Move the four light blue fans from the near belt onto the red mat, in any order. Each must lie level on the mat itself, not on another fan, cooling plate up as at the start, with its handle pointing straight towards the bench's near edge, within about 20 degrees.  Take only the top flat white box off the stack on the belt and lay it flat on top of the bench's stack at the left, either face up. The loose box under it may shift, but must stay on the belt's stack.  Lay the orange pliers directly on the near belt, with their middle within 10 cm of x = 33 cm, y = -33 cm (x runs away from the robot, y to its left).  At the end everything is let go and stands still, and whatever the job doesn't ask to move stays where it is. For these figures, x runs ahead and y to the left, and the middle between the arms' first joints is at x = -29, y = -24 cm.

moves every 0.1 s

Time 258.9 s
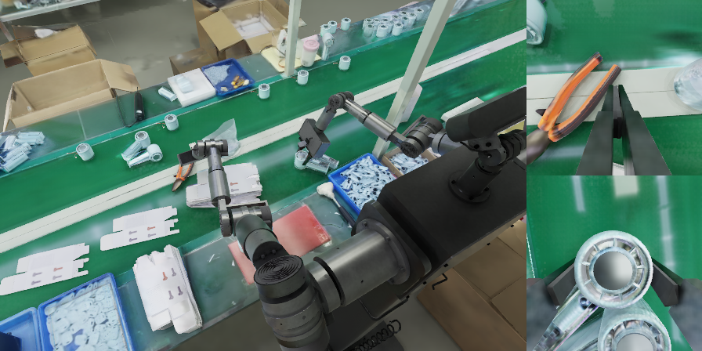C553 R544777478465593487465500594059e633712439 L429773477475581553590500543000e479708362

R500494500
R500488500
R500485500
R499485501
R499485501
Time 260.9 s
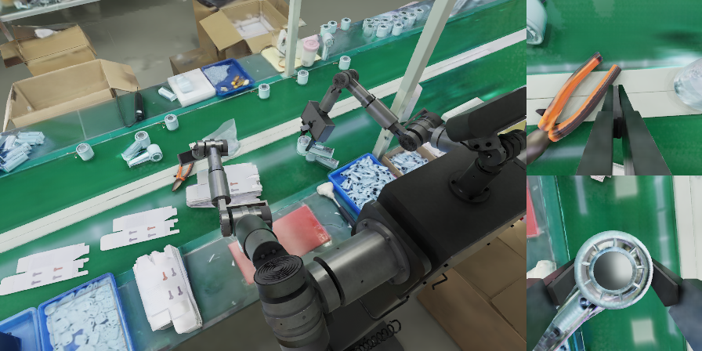C553 R545754478466593487465500594059e631707442 L429773477475581553590500543000e479708362

hold
hold
R499499499e500500500
R497500497500502500490e499501498
R494502493501504499490e498503496
R492504487501505498490e497504494
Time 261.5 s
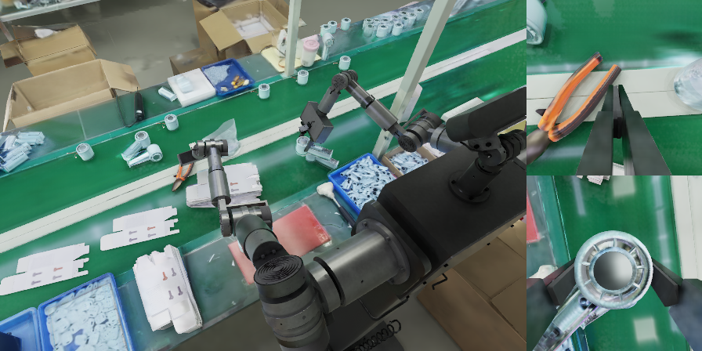C553 R543753476466593489469500595059e630707441 L429773477475581553590500543000e479708362

R489506483502506497490e496504493
R487506479502507497490e496505491
R485507474502508497490e495506489
R484508470502509498490e495507488
R483508465502509499490e495508487
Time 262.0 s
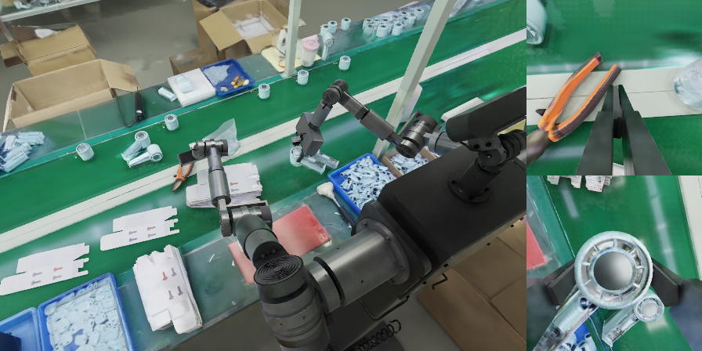C553 R536757464469595497486498599059e628710436 L429773477475581553590500543000e479708362

R482509462502509499490e495508487
R482509458502509499490e494507487
R483510455502509500490e495507486
R484510452502509501490e496508486
R486510449501508501490e496508486
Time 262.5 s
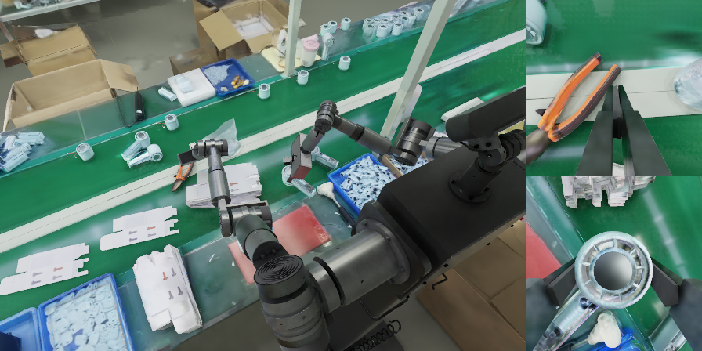C553 R527762442469595506505496600059e626714429 L429773477475581553590500543000e479708362

R488510448501507502490e496507486
R490511448500507502490e497507487
R493511449500506502490e497506488
R495510451499506502490e497505488
R497509454499505502490e497505489
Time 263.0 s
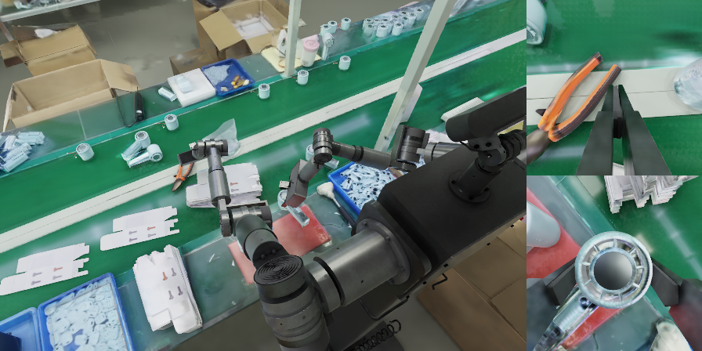C553 R523767417466594510520497598059e624717423 L429773477475581553590500543000e479708362

R498509459499504502490e498504491
R500508464499503502490e499503493
R501507471499502502490e499503494
R501505479499502501490e499502495
R501503488e499501497
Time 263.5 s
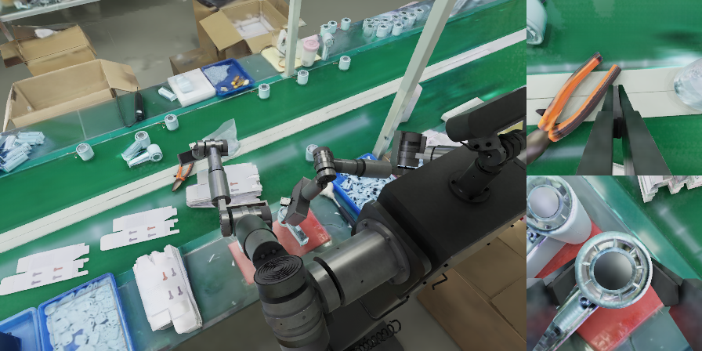C553 R523770403464593510526500597059e623718420 L429773477475581553590500543000e479708362

R500501495e500500499
hold
hold
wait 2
R500506499
R500512499
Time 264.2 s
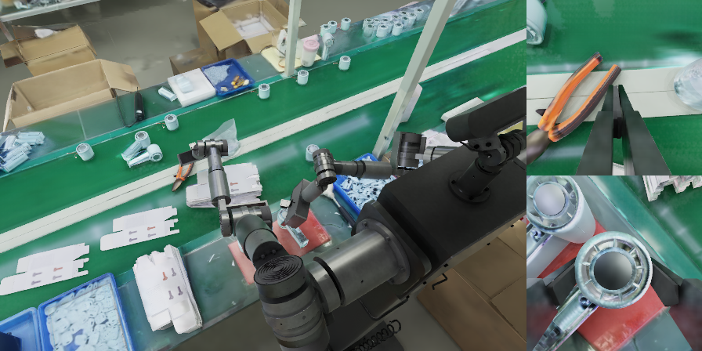C553 R522771401464593509525500597059e623719419 L429773477475581553590500543000e479708362

R501511499e505512485
R501508500e505513483
R501508496
R501505498499500500514
R501502500500500500512
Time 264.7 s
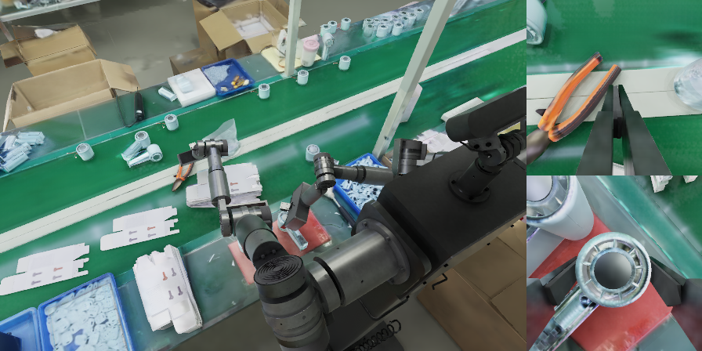C553 R523775401464593509525500597067e625722415 L429773477475581553590500543000e479708362

R500500501500500500509
hold
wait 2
R500494500
R500488500
R499486500
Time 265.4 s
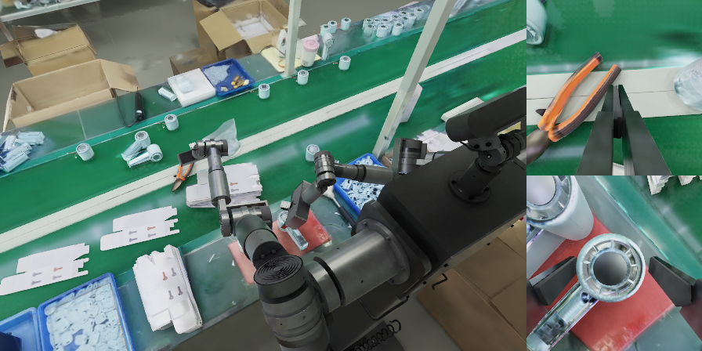C553 R523773401464593509525500597072e624722415 L429773477475581553590500543000e479708362

R499486500e497499495
R499485500e497499495
R500485498
R500488499
R499489500500500500480
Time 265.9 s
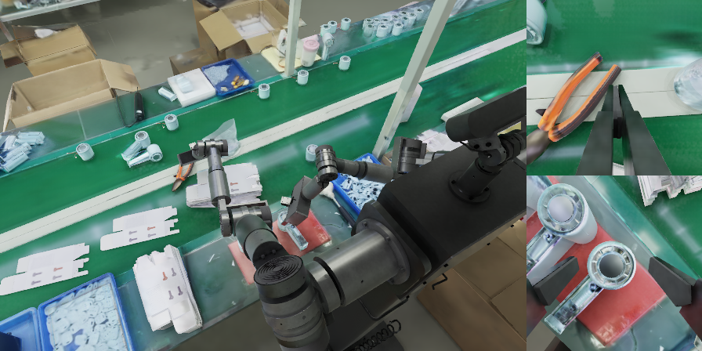C553 R523766401464593509525500597066e623720415 L429773477475581553590500543000e479708362

R499488500500500500480
R499492500500500501492
R499497500
hold
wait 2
R504502514500502498500e501499504
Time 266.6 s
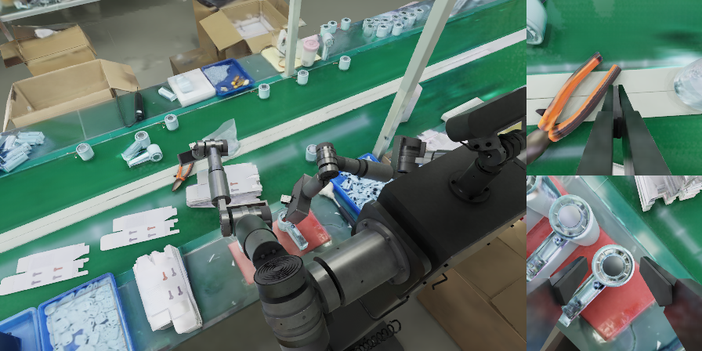C553 R523763401464593509525500597053e623719416 L429773477475581553590500543000e479708362

R513505551501506495500e506499514
R529508594500511491500e513498526
R549510624498516487500e520496537
R567509633495518486500e524494542
R579506625493518487500e527492543
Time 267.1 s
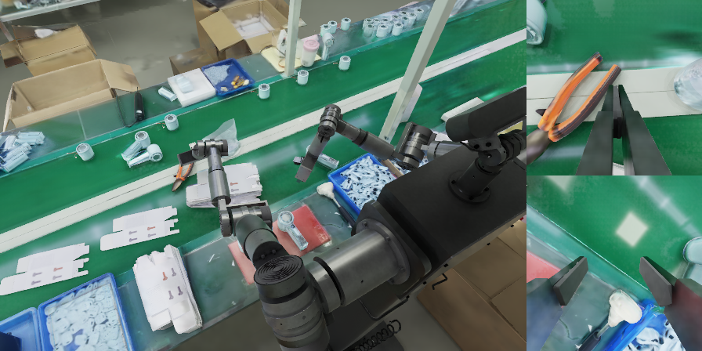C553 R545767453485598511545497589053e629717429 L429773477475581553590500543000e479708362

R580503604492516490500e528492539
R568500577492512493500e524492532
R544499545494507496500e516494520
R518498519498503499500e507497508
R504499504
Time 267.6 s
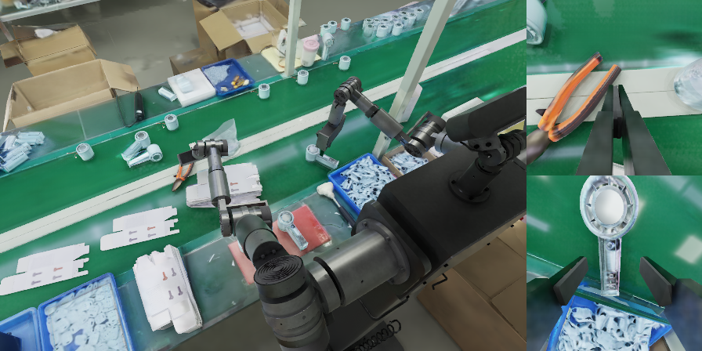C553 R569767481496600503558500582053e638715441 L429773477475581553590500543000e479708362

hold
hold
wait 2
R499506499
R498512499500499500500
R498513498
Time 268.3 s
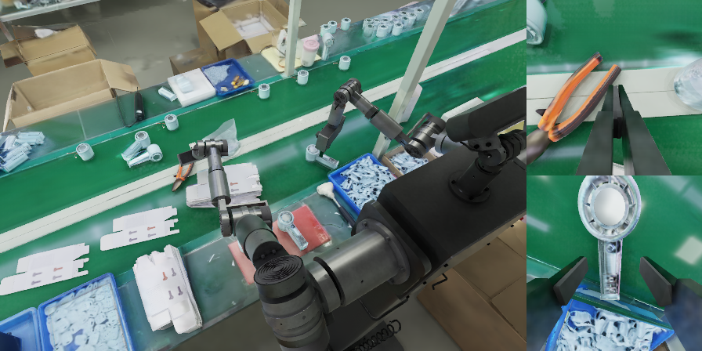C553 R569770481495600503557500582053e639715441 L429773477475581553590500543000e479708362

R499513498
R500514499
R500515499
R500515499
R500515499
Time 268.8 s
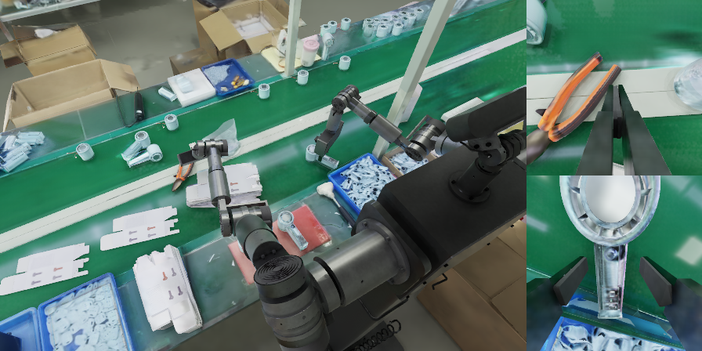C553 R568777481495600503557500582053e639717439 L429773477475581553590500543000e479708362

R501514499
R501511499
R500509499
R500505500500499500460
R500501500500499500460
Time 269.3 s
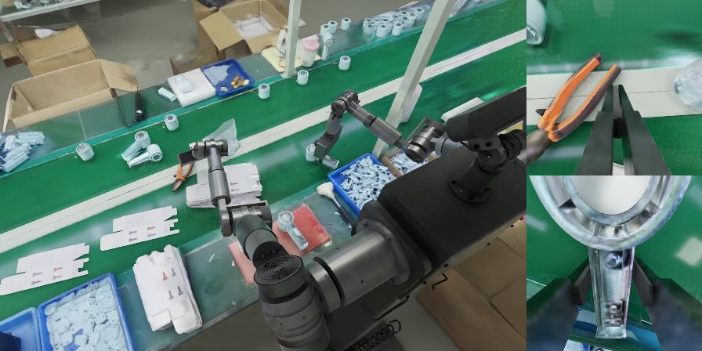C553 R569781481495600503556500583032e639718438 L429773477475581553590500543000e479708362

R500500500500500500466e497501496
R500500500500500500470e497501496
R499501498499500500470
R500500499499500500470
R500494500
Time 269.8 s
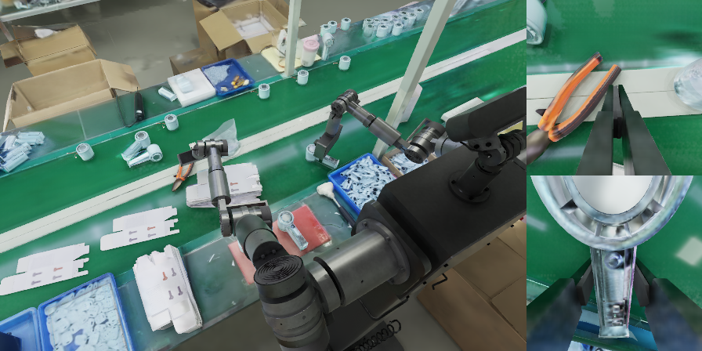C553 R569781481496600503556500583030e639718438 L429773477475581553590500543000e479708362

R500488500
R500485500
R499485501
R499485501
R500487501
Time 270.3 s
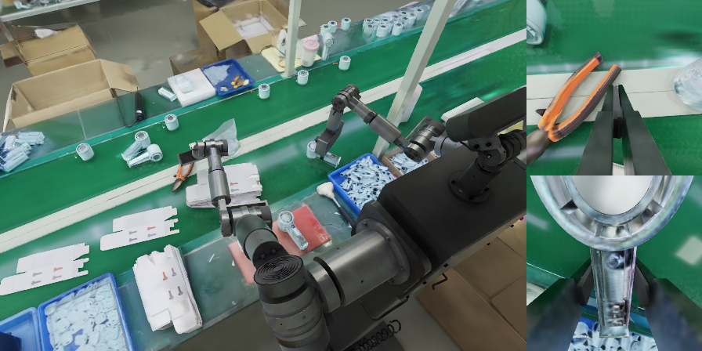C553 R569775480496600502556500583030e638717439 L429773477475581553590500543000e479708362

R500487501
R500486501
R499485501
R499485501
R499485501
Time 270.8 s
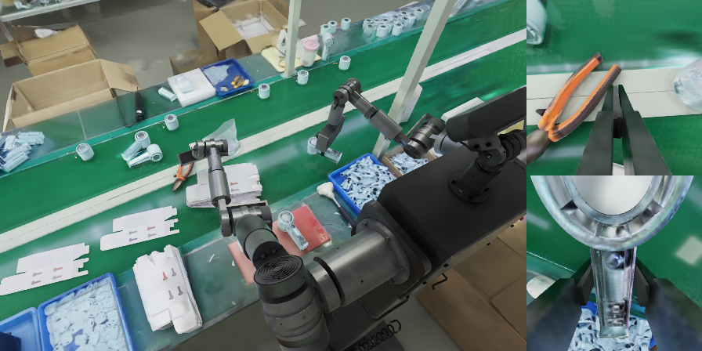C553 R569768480496600502556500583030e637715440 L429773477475581553590500543000e479708362

R499487501e495498497
R500487501e494498497
R498486498
R499485500
R499484501
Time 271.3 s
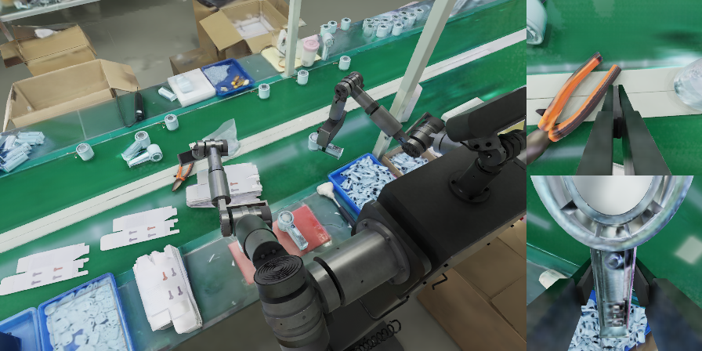C553 R569761481496600502556500583030e635713440 L429773477475581553590500543000e479708362

R499484501
R499487500
R499493500
hold
hold
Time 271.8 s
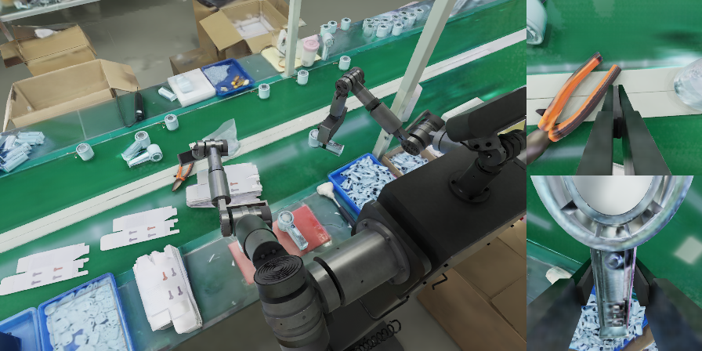C553 R569757481496600503556500583030e634711441 L429773477475581553590500543000e479708362

hold
R499500499e500501499
R495500494501501500490e499501498
R490500487501503501490e497501496
R485500480501504501490e495501495
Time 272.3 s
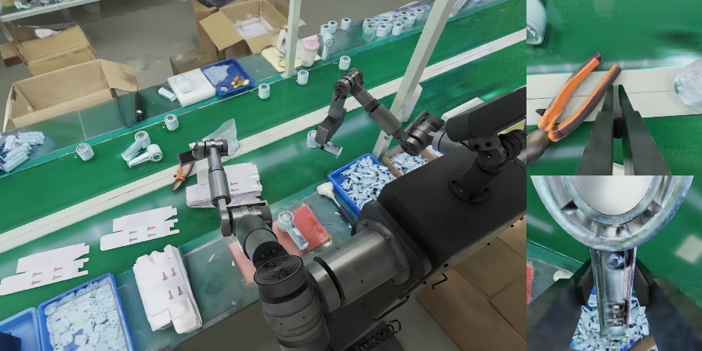C553 R566756477495600503559500581030e634711440 L429773477475581553590500543000e479708362

R481500473501504501490e493500493
R478500468501505501490e491500492
R476500462500506501490e490500491
R476501457500506501490e490500490
R476502452501507501490e490501489
